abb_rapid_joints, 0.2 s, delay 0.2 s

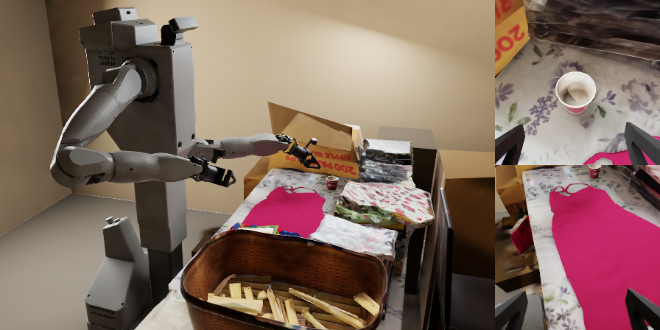R joints -13 -68 55 131 -39 -15 14, 336 -52 270, 25 84 -48, 96 -28 0, 81. L joints 1 8 31 -88 1 37 9, 558 602 139, 74 35 -57, 42 -91 -1, 84. Camera 1041 -1637 961, -34 88 -34, 93 36 0
T_ROB_R: MoveAbsJ [-12.6,-67.9,54.9,130.6,-39.1,-15.0,13.5], vmax, fine, tool0;
T_ROB_R: g_MoveTo 81.4;
T_ROB_L: MoveAbsJ [0.6,8.0,31.0,-88.2,0.6,37.3,9.3], vmax, fine, tool0;
T_ROB_L: g_MoveTo 84.0;

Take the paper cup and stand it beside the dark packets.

T_ROB_R: g_MoveTo 82.2;
T_ROB_L: MoveAbsJ [-3.5,6.4,32.1,-96.8,1.3,41.8,10.0], vmax, fine, tool0;
T_ROB_L: g_MoveTo 84.6;
